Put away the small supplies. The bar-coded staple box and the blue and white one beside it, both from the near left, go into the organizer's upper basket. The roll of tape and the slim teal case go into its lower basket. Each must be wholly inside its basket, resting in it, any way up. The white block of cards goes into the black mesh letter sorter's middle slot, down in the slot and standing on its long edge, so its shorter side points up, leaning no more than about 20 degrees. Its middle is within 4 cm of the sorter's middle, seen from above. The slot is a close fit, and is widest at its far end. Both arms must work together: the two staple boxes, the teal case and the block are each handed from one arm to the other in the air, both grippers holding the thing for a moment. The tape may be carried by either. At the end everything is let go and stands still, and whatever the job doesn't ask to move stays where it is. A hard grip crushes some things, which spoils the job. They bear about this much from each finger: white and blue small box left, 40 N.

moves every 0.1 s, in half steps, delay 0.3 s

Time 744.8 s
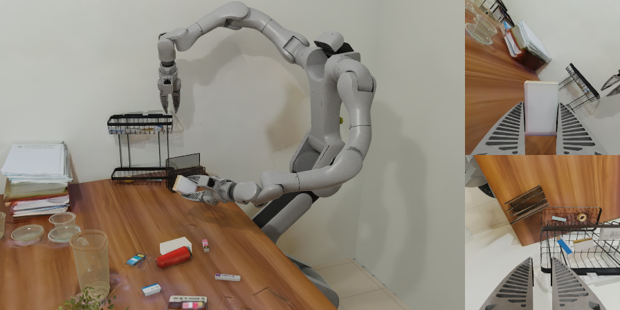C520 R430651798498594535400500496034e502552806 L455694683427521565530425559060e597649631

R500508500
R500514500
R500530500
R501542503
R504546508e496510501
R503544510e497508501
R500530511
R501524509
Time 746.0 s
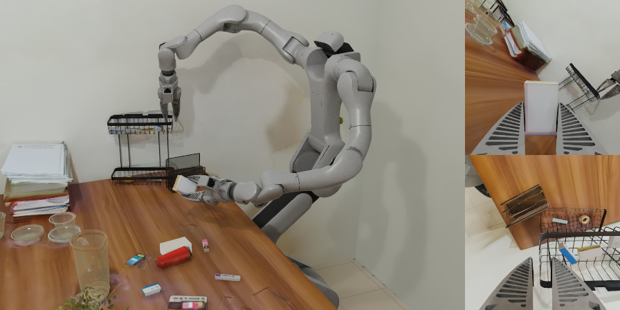C520 R429662798498594535400499496030e501555805 L455694683427521565530425559060e597649631

R501504504500500500488
R501504504500500500493
R499502504500500500495
hold
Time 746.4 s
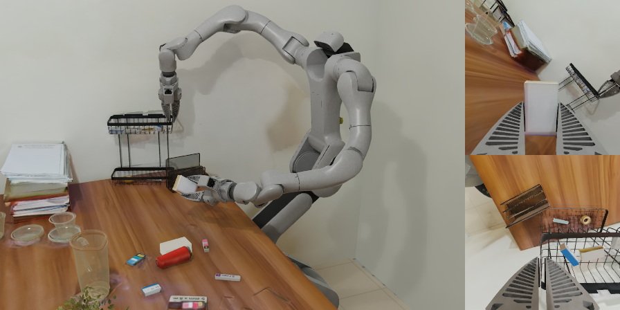C520 R430663799498594535400500496006e501555806 L455694683427521565530425559060e597649631

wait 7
R499500502
R497498503
R497496503501500498498
R497494509501496498498
R498494516501494498498
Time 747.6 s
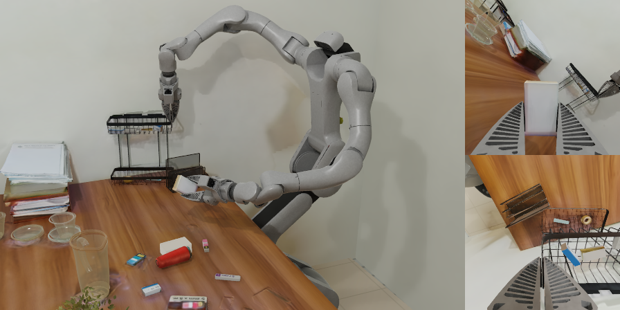C520 R429663799498594534400500496003e501555806 L455694683427521565530425559060e597649631

R499494521501492498498
R501496522502490501498
R503496522502490501498
R503494522500490500498
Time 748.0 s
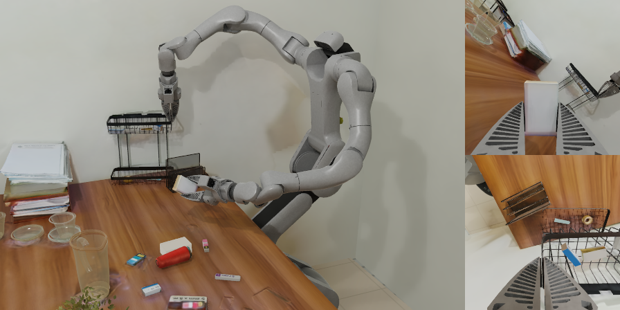C520 R429662802498594534400501492003e502555808 L455694683427521565530425559060e597649631

R501494522500492500498
R501494520499492502498
R498496516499492502498
R498494512499494502498
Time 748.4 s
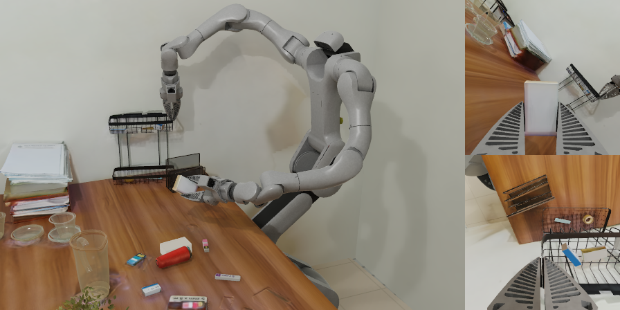C520 R430663807496594535401502485003e504554812 L455694683427521565530425559060e597649631

R498494506
R499494504e503510514
R497494503e502510511
hold
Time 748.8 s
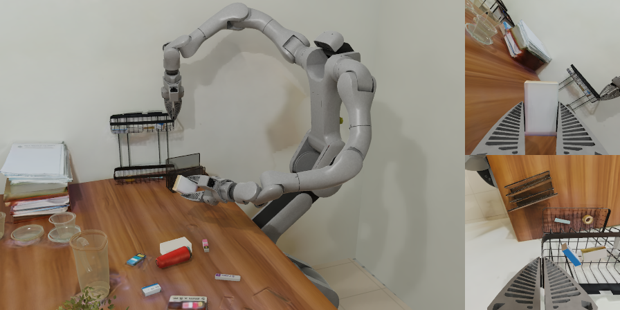C520 R430663809495594534402501482003e506553815 L455694683427521565530425559060e597649631

hold
hold
R501498503501498498498
R500498506
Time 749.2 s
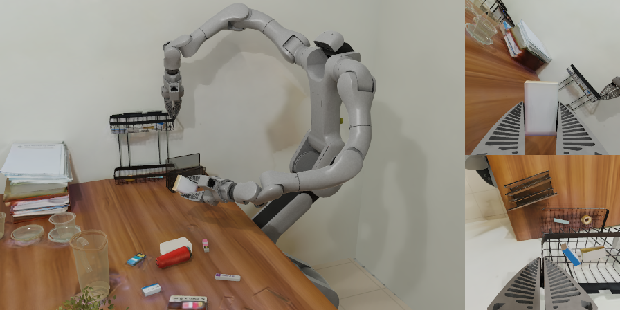C520 R430662810494594534402500481003e506554816 L455694683427521565530425559060e597649631

R500500511500494500498
R500500517500492500498
R499498521500490500498
R498496525499488502498
R498498525499488502498e521512535
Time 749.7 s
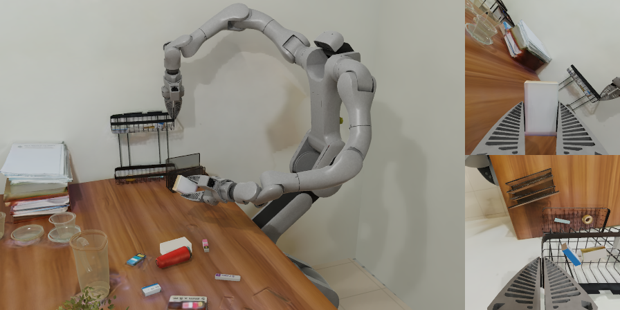C520 R431662812494594535402501479003e508554818 L455694683427521565530425559060e597649631

R498496525497488501498e521516537
R501502520497490501498
R503502516497492501498
R501500509
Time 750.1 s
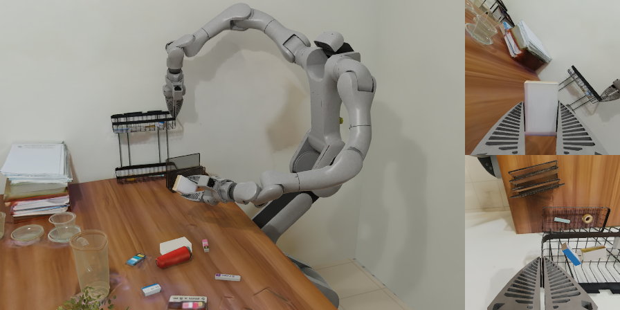C520 R430662818490593534404501471003e511555823 L455694683427521565530425559060e597649631

R501500504
R501500503e507516515
Re507520517
R504504499497498501528
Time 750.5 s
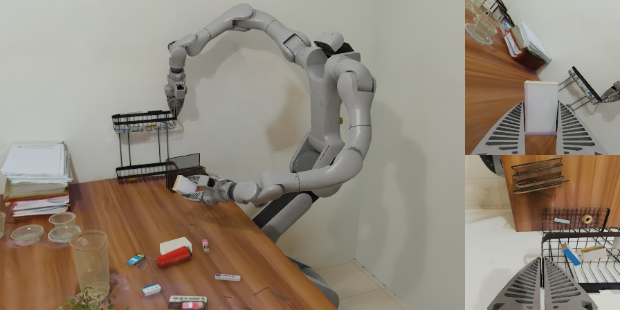C520 R431663820489594533405500468003e513557827 L455694683427521565530425559060e597649631

R502504501500498500528
R498500499500500500520
hold
hold
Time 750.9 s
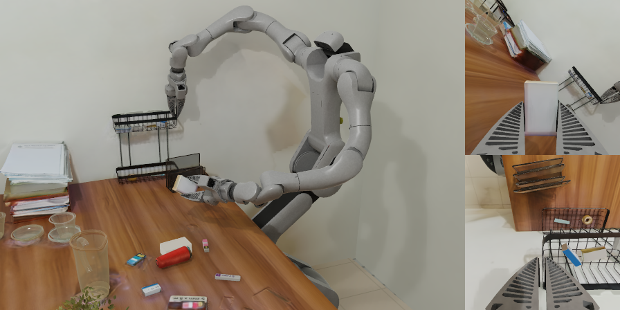C520 R431663821489594533406500467027e514559829 L455694683427521565530425559060e597649631

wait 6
R503498499
R503494499
R501482496
R501474496
R503454491
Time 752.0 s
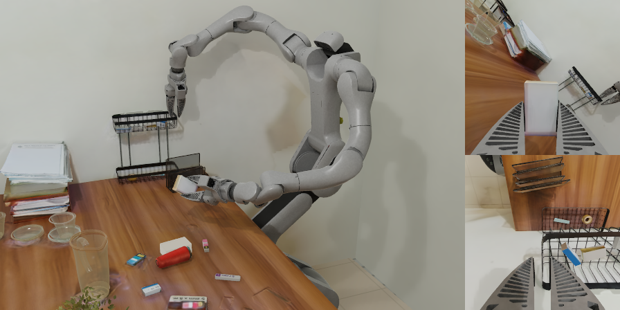C520 R431662821488594533406500467029e514558829 L455694683427521565530425559060e597649631

R503436486
R512430449
R522432416
R529458389499498504500
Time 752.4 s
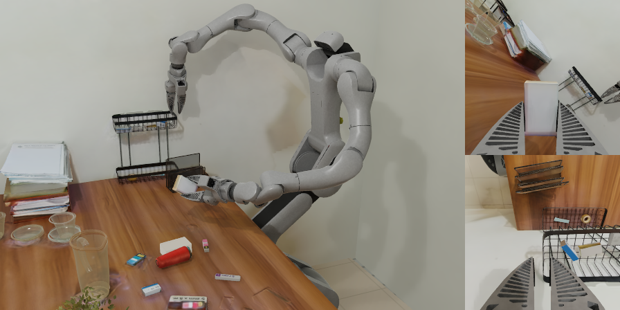C520 R432655819489594533405500468029e515555828 L455694683427521565530425559060e597649631

R532482376496496505500
R527514372488490510540
R520536373480486514540
R522550374473484516540e505512515
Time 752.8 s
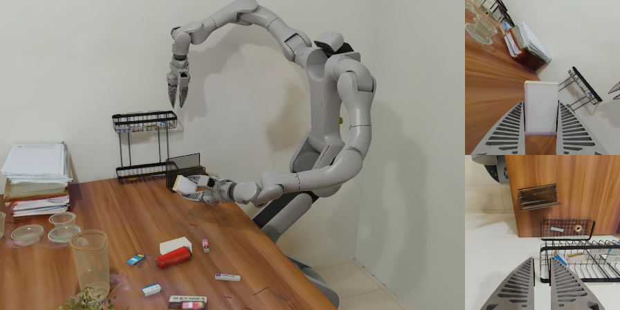C520 R437646797487594530406498466029e514550824 L455694683427521565530425559060e597649631

R522554374469482514540e506528524
R526550375470480513540
R530550375469480510527
R537552375470482506512
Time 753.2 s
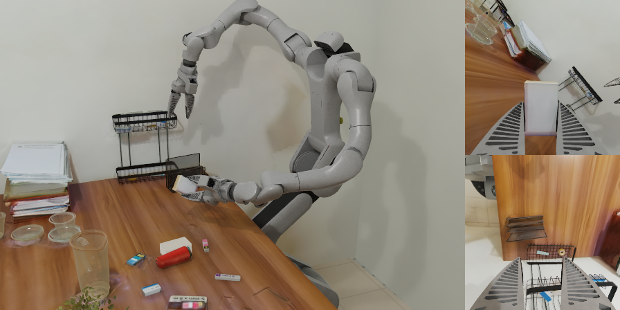C520 R440654771473596511412480457092e513552824 L455694683427521565530425559060e597649631

R537550375472482507500
R538552376473482505500
R540554376473482505500e477568498
R541556374473482505500e475574493
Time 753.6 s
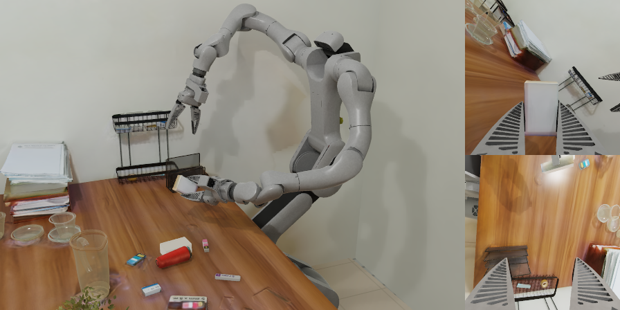C520 R445662744466593486421463451118e511560826 L455694683427521565530425559060e597649631

R542564383473482503500
R540566385473482503500
R540564378473480503500
R536558394478482503500
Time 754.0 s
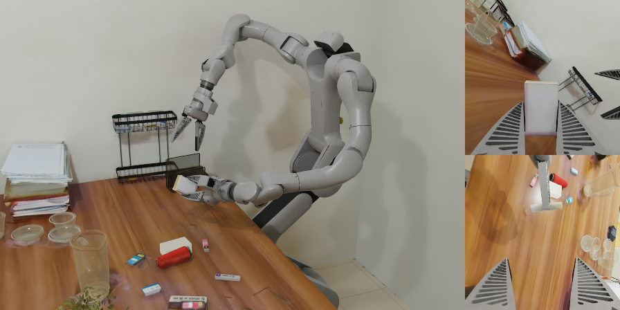C520 R451671718464586464429450450118e507571824 L455694683427521565530425559060e597649631

R532552412482484502500e479564475
R522536440487490502500e489552483
R520534467492494499500
R510516484
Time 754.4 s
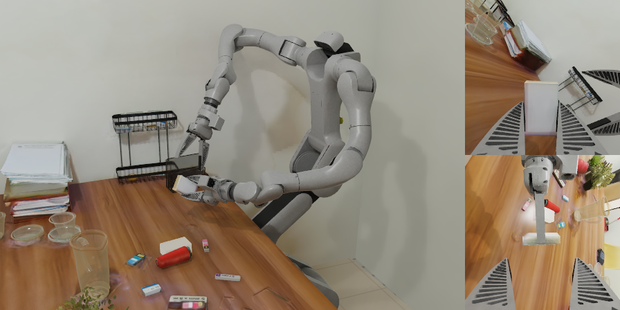C520 R456679695467577445438439452118e502581820 L455694683427521565530425559060e597649631

R505504493
hold
hold
R496504494
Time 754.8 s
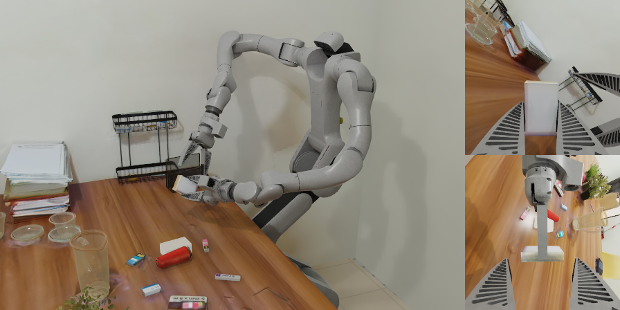C520 R459683691469575442438438452118e501586818 L455694683427521565530425559060e597649631

R493510489
R490522481
R487530476500502500500
R490534475
R491536478
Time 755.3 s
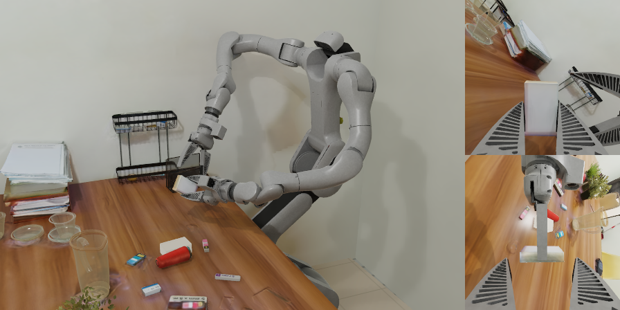C520 R457685689468575442439437453118e500588815 L455694683427521565530425559060e597649631

R493530485
R498522487
R501512492500500500495
R500506494498500499495
